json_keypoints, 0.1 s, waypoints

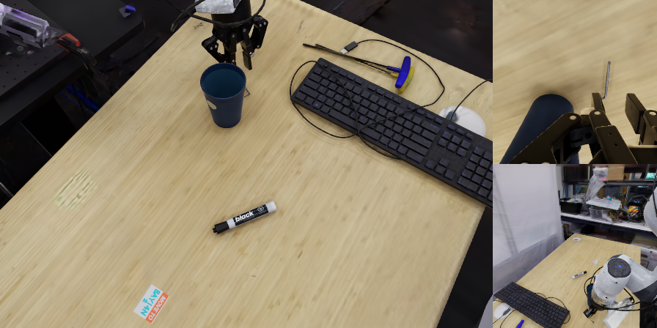R 440 331 59, 20 -7 -98, 30 95 -1, 28. Camera 819 -70 696, -31 33 -89, 75 66 -1
{"arm": {"points": [416.1, 339.6, 176.5, 432.5, 308.4, 59.3, 446.9, 354.6, 59.0]}}

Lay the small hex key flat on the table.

{"arm": {"points": [418.5, 341.1, 165.2, 433.2, 310.4, 47.7, 448.0, 356.0, 47.4]}}
